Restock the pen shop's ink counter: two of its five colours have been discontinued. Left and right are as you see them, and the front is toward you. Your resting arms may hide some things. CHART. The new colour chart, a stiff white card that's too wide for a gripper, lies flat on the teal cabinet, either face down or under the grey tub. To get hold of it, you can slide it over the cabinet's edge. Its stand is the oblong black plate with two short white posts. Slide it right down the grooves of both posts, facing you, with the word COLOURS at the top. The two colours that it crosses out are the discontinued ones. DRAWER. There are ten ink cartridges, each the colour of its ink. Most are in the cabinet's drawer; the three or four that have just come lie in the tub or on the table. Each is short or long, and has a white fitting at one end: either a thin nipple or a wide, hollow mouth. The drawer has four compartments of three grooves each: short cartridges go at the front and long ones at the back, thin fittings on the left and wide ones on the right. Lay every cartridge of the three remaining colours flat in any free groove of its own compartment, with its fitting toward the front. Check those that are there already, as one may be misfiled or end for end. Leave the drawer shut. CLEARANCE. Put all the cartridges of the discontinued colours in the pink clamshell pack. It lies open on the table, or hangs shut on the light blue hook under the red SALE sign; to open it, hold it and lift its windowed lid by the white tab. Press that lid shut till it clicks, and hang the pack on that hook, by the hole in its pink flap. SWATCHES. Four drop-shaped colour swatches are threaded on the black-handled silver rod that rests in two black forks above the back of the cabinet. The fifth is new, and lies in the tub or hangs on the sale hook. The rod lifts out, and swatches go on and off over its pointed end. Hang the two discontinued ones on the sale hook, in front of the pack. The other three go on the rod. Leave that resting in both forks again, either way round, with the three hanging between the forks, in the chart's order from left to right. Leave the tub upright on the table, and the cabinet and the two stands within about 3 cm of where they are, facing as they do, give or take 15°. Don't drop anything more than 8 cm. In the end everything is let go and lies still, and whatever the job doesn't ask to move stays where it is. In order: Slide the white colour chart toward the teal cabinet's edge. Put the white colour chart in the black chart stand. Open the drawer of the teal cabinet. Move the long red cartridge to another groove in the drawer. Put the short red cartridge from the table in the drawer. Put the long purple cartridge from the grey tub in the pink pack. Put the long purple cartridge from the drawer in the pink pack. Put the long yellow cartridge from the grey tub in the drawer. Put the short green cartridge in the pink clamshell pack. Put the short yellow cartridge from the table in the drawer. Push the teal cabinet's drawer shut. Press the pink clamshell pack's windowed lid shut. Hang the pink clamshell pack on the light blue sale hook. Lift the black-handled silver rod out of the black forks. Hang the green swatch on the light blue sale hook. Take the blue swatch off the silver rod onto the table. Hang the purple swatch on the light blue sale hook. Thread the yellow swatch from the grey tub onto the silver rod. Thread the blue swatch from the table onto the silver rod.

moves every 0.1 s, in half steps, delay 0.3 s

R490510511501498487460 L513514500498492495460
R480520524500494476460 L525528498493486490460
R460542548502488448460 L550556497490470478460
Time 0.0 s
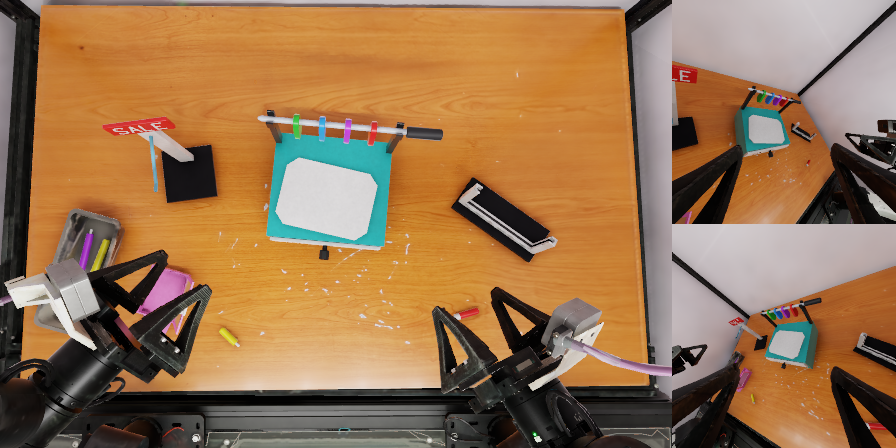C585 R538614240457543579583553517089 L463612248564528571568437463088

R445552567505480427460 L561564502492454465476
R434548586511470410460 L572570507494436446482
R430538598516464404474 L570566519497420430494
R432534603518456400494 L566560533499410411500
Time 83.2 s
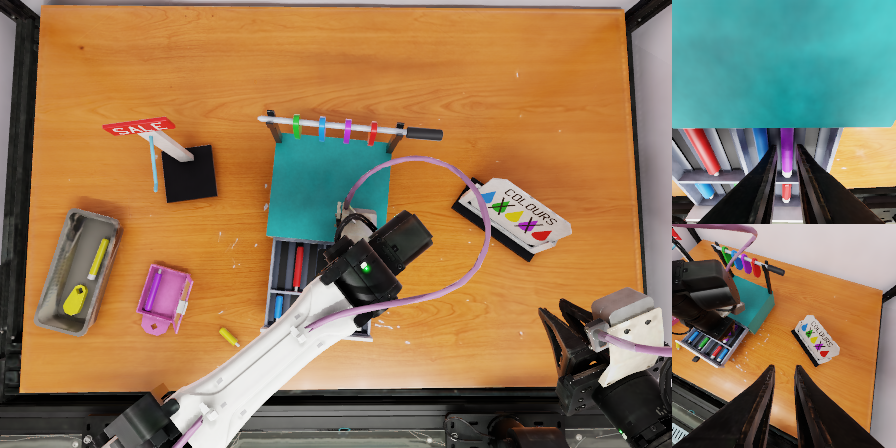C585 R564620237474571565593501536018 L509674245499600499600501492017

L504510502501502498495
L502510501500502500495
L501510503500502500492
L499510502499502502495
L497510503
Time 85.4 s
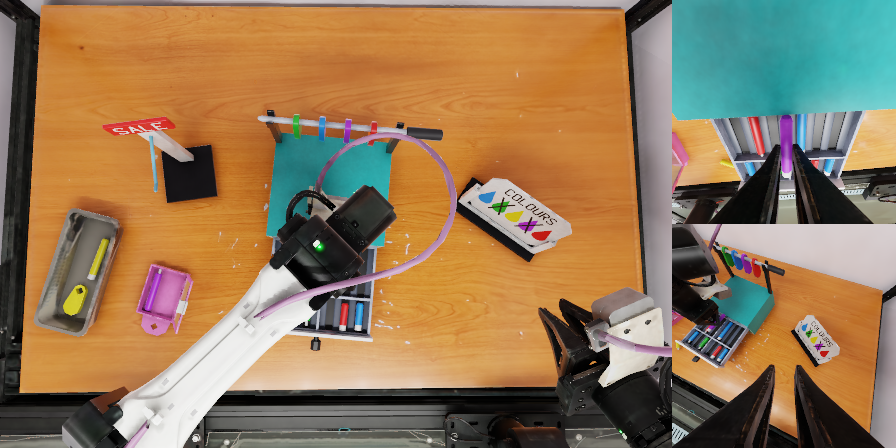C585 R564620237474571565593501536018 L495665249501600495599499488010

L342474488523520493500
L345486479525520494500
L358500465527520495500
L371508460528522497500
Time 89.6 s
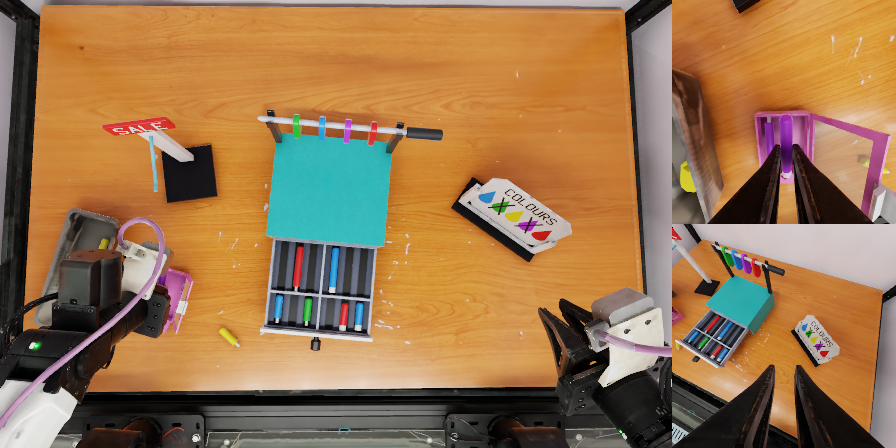C585 R564620237474571565593501536018 L431679238506597521596500472010

L492528461491500500500
L491526458491500500500
L492520465493500501500
L494518471493502501500
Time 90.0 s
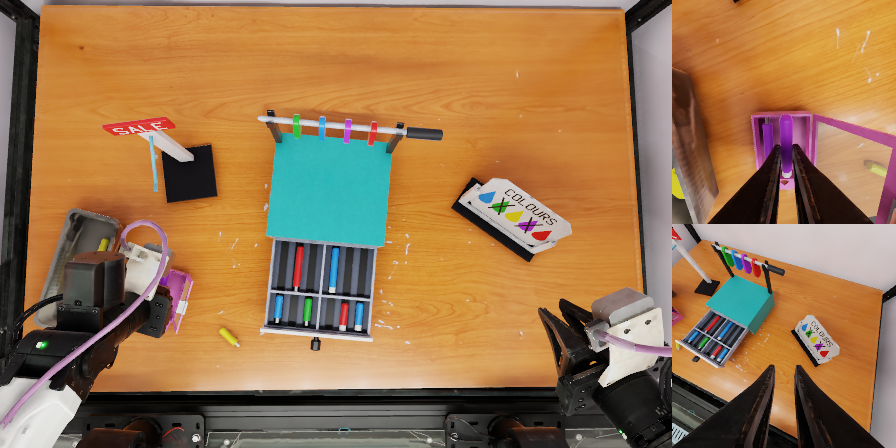C585 R564620237474571565593501536018 L431681237506597522596500472010

L497518474493502501500
L497520474493502501500
L497520474493502501508
L497520474493502501508
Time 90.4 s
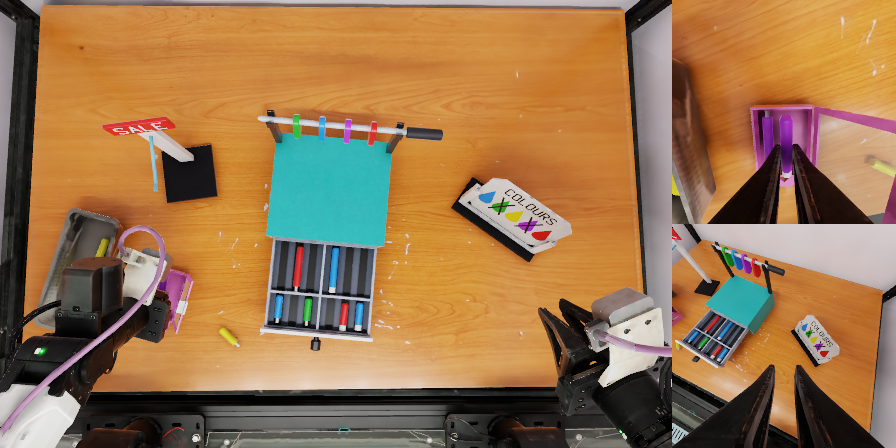C585 R564620237474571565593501536018 L430681236506597522596500473010

L499516479495502502506
L499508488
L499502497
hold
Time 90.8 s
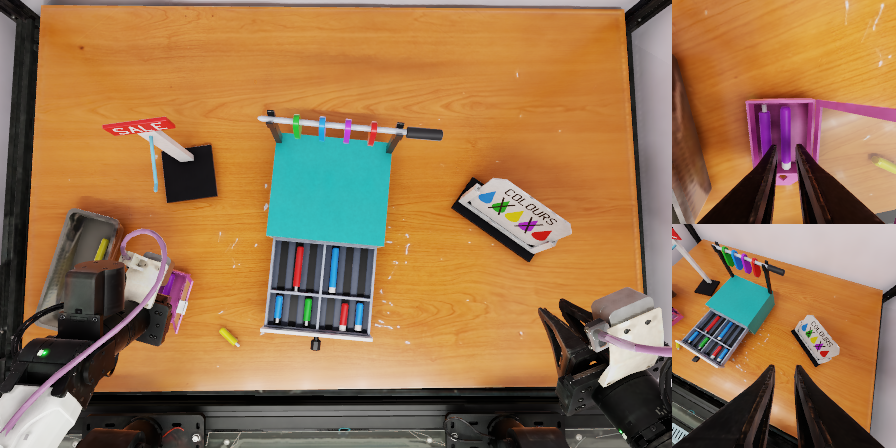C585 R564620237474571565593501536018 L430683233506598519596499473017

hold
hold
L500480500
L500462500
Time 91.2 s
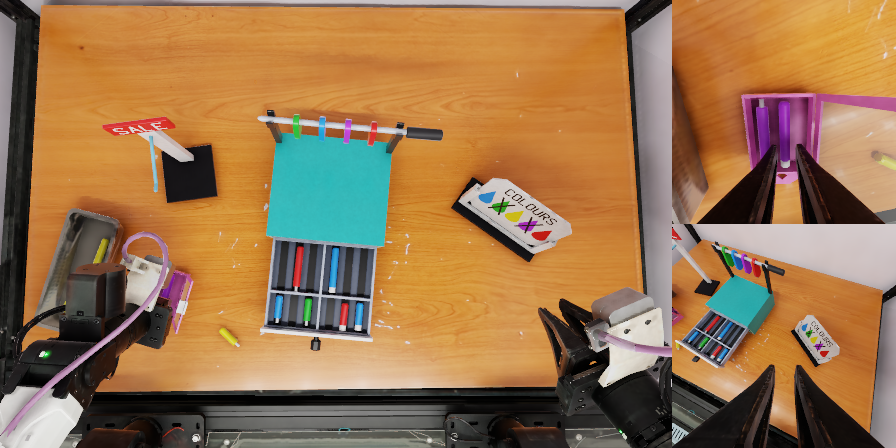C585 R564620237474571565593501536018 L430684232506598519596499473017

L497440503
L492424507
L471436520494502504500
L452456522487502505500
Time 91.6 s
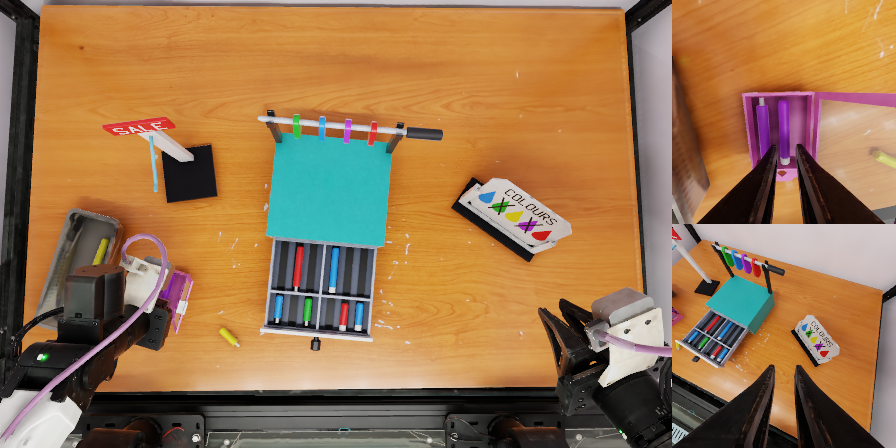C585 R564620237474571565593501536018 L430682232506598519596499472017

L433480526479504508500
L427496530474506508500
L427498534477510507500
L425496538478512505500
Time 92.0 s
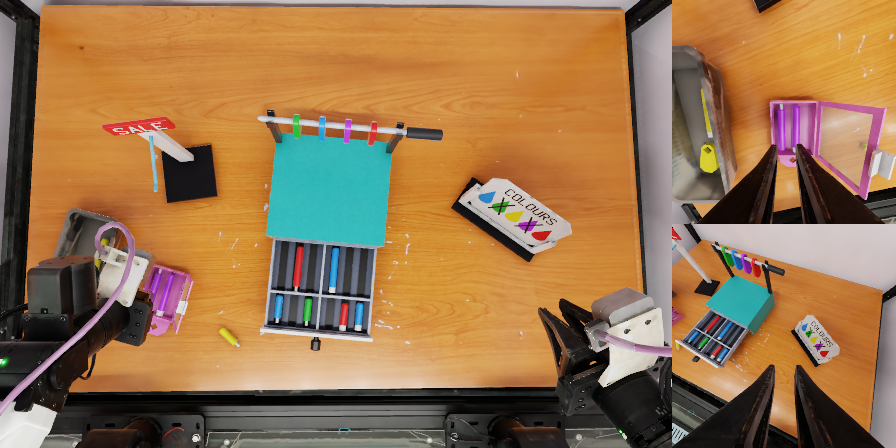C585 R564620237474571565593501536018 L425673237505598521596501473017

L429494535480512506500
L435496531480512506500
L450498518482510505500
L457498511483508503500
